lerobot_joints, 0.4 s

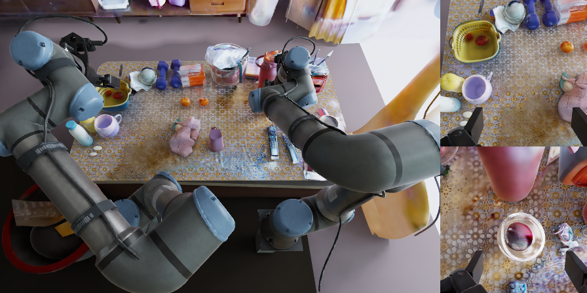R joints -75 -90 -118 -40 84 15, 558 -300 187, 37 -2 -93, -4 -100 0, 84. L joints -45 -53 -111 -84 70 41, 375 337 418, 49 0 -87, -2 -100 -2, 88. Camera -183 -45 1019, 49 0 -87, 0 -100 0
{"right_j1.pos": -75.2, "right_j2.pos": -90.5, "right_j3.pos": -118.4, "right_j4.pos": -40.0, "right_j5.pos": 83.9, "right_j6.pos": 14.8, "right_grip.pos": 96, "left_j1.pos": -45.4, "left_j2.pos": -53.2, "left_j3.pos": -110.7, "left_j4.pos": -84.1, "left_j5.pos": 70.1, "left_j6.pos": 41.2, "left_grip.pos": 100}

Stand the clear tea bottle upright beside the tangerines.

{"right_j1.pos": -75.2, "right_j2.pos": -92.7, "right_j3.pos": -118.8, "right_j4.pos": -37.3, "right_j5.pos": 83.9, "right_j6.pos": 14.8, "right_grip.pos": 96, "left_j1.pos": -45.4, "left_j2.pos": -53.2, "left_j3.pos": -110.7, "left_j4.pos": -84.1, "left_j5.pos": 70.1, "left_j6.pos": 41.2, "left_grip.pos": 100}
